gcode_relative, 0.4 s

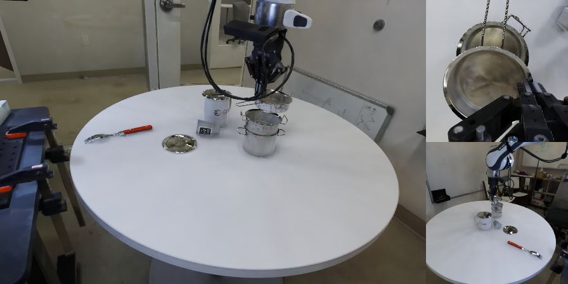R 728 -52 154, 0 0 -100, -24 97 0, 3. Camera 311 -599 393, 39 76 -52, 90 -43 6

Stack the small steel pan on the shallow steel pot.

G91 G1 X-19.5 Y-1.7 Z-12.6 A-1.4 B-0.6 C0.1 S0.0
